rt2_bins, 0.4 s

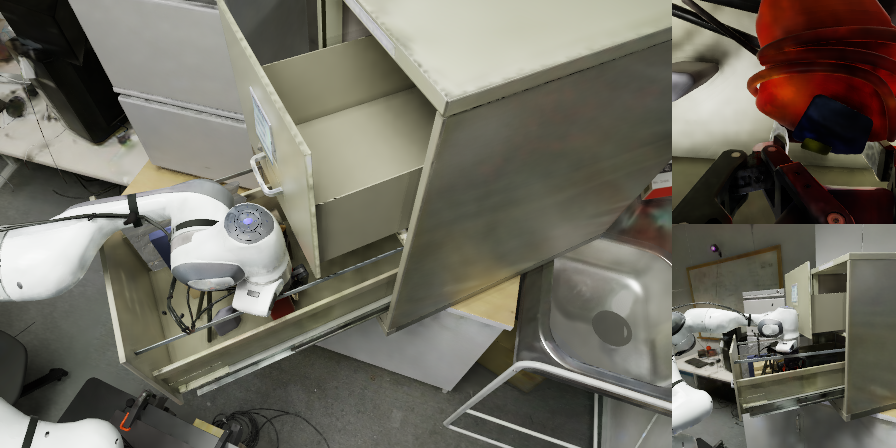R 466 -179 215, 8 1 -100, 79 -60 6, 63. Camera 156 -453 1107, 51 22 -83, 39 -92 -1

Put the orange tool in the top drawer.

0 128 124 167 113 99 116 189
